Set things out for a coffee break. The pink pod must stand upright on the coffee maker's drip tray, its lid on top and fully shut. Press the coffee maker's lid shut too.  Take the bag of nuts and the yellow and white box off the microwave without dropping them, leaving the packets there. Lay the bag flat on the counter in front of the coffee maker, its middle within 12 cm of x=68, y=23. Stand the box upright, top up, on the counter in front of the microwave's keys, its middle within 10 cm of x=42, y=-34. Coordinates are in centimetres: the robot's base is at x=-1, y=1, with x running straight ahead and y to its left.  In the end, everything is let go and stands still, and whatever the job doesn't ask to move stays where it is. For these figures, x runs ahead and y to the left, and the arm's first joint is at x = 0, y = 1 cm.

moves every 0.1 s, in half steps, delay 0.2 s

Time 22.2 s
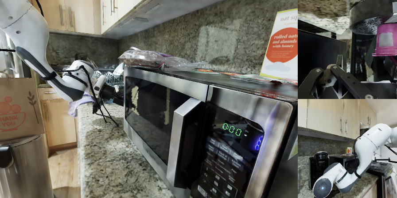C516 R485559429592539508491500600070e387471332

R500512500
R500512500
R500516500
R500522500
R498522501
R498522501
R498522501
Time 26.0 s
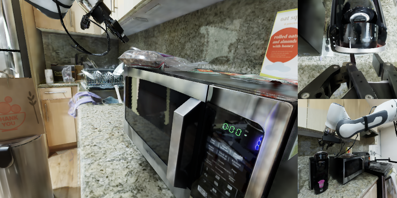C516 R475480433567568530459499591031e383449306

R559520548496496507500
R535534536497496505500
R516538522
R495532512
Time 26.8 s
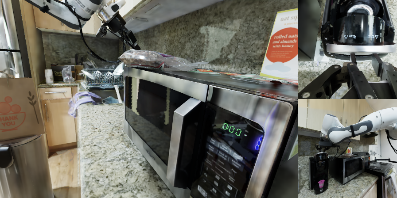C516 R485493441565570530458500591031e390456315

R455544473
R463538477
R469538479
R477534483
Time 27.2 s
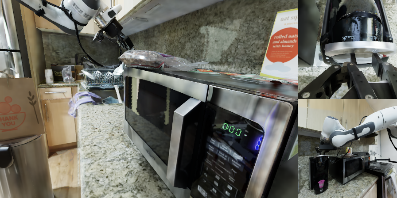C516 R481499439564570530458500591031e388454313

R482528486
R488518487
R490510486
R490508486
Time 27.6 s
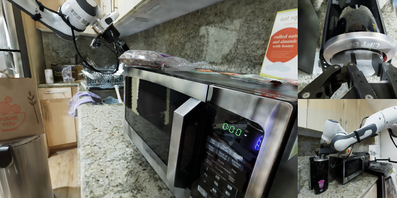C516 R479505439564571530457500590031e387453312

R490514486
R490520486
R488526485
R488528485
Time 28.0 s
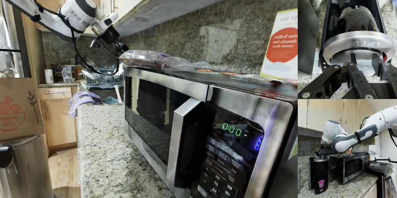C516 R479505439565569531457499590031e387453312

R488528485497502505500
R488528485495502505500
R488528485495502505500
R488528485495502505500
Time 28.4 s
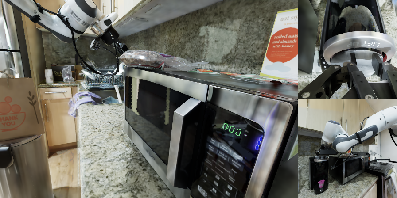C516 R479505439565569532457499590031e387453311

R488528485495502505500
R488528485495502505500
R488528485495502505500
R488528485495502505500
R488528485495502505500
R488528485495502505500
R488528485495502505500
R488528485495502505500
R488528485495502505500
R492530488495502505500
R495532489495502505500
R499534490495502505500
R502536491495502505500
R502536491495502505500
R502536491495502505500
R502536491495502505500
R502536491495502505500
R502536491495502505500
R502536491495502505500
R502536491495502505500
R502536491495502505500
R502536491495502505500
R502536491495502505500
R502536491495502505500
R502536491495502505500
R502536491495502505500
R502536491495502505500
R502536491495502505500
R499510490495502505500
R494482487495502505500
R482486478495502505500
R469490471495502505500
R464492468495502505500
R464500468495502505500
R469506471495502505500
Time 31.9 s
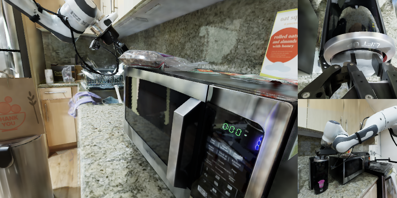C516 R478505438565570532457499590031e386452311

R477506475
R476506482
R475510484
R475516484
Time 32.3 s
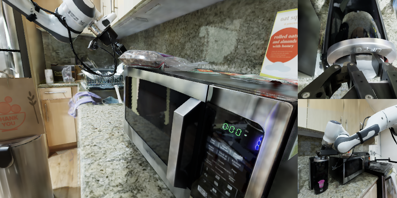C516 R477506436564570531457499590031e386452310

R475522484
R475526484
R475526484
R472526483
R472526483495502505500
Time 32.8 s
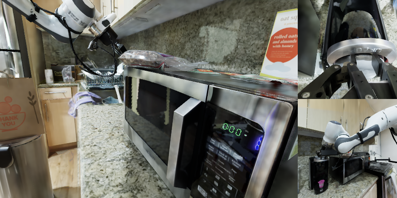C516 R478506436565569531457499590031e386452310

R472526483495502505500
R472526483495502505500
R472526483495502505500
R472526483495502505500
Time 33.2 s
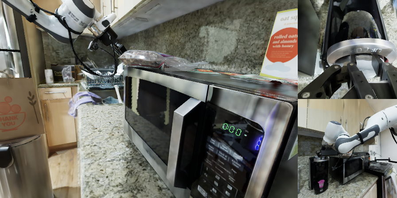C516 R478506436565569532457499590031e386451310

R472526483495502505500
R472526483495502505500
R472526483495502505500
R472526483495502505500
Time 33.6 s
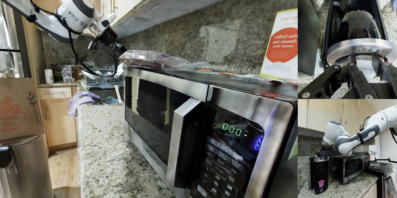C516 R478506436565569532457499590031e386451310

R472526483495502505500
R472526483496502507500
R500500500500500500500
hold
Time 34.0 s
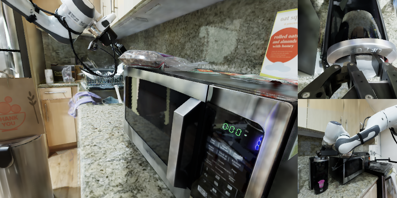C516 R477506437566568532457500590031e385451309

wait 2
R483468490497496497500
R468438482494494491500
R445430465485484481511
R425426446476476473511
R412434429469472469518
R408442415466472468509
R414450405466472466517
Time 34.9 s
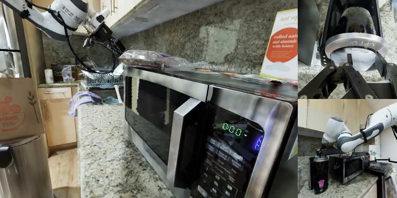C516 R470500435569564534449510585042e381448304

R423454399465472464508
R437460391465474462514
R448464386464474460506
R465468379464476460509
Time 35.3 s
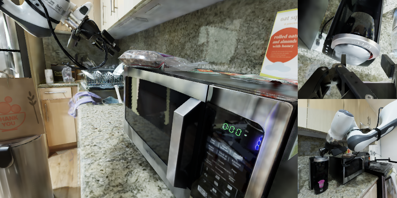C516 R460496425575557535441532574060e375442293

R477472376465478462500
R485474398473484470500
R496474400476484471500
R501476398475482469500
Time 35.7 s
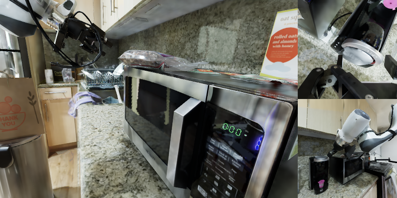C516 R457496411580549535441553561069e369439281

R503474412480484472500
R505476403477484469507
R504472399477484467507
R503472412479486470505
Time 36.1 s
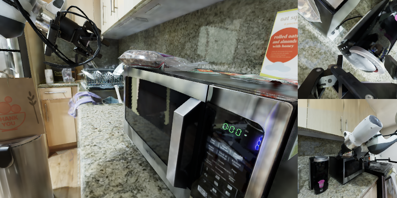C516 R458497398583542537445568548074e365438271

R503472406477486469500
R504470401476484465500
R504468414479486468500
R506470407479486468507
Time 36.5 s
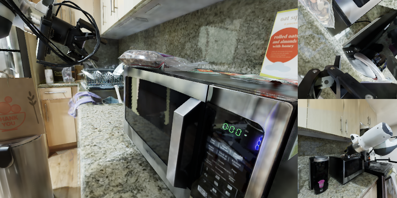C516 R459498388585535539450578538076e361438264

R507468403478486466507
R506468415481488470505
R509468411480486466500
R512468408477486463500
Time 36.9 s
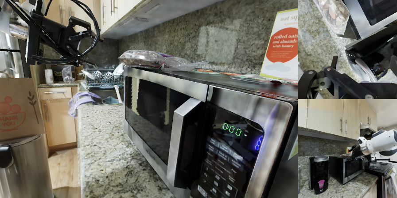C516 R460499376586529542458588525083e356439256

R511468425483488467500
R529474438482492465505
R542476455484492463505
R545476469487494466500
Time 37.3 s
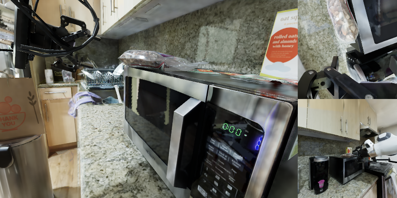C516 R463501365586521546471595509086e353441250

R552478484490498470500
R551476498493500473500
R550476507495502474500
R547476512496502478500
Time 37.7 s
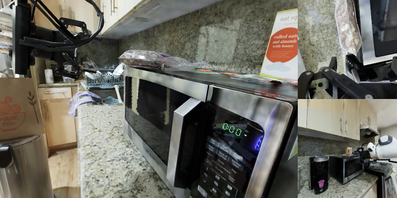C516 R468502361586516548481598502088e354441249

R542474516499500480500
R538468517499500482500
R538464519500500484500
R538462519502500483500
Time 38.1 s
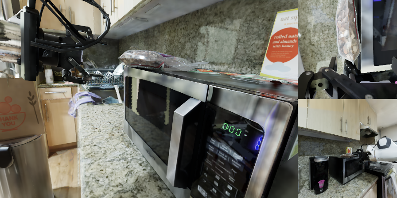C516 R472505360587512548487599497088e357440252

R538462519502500483500
R534462520502500483500
R528462519503500487500
R522458519503502489500
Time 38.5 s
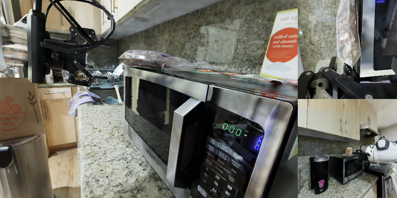C516 R474506360587511548490599496088e358439254

R519456518505502488500
R519456516505502488500
R519456516505502488500
R514464515504500493500
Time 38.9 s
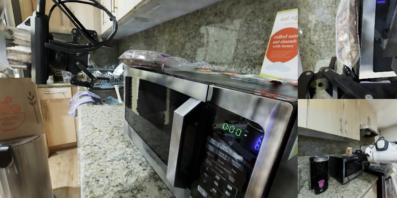C516 R475505361587509548492600496088e359439255

R509476510
R505488505
R501498502
hold
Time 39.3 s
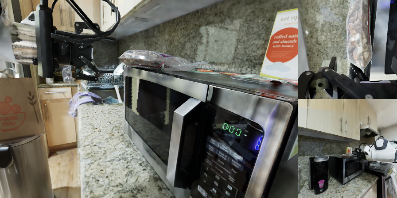C516 R477500363588505548495600497088e359439256

hold
hold
hold
hold
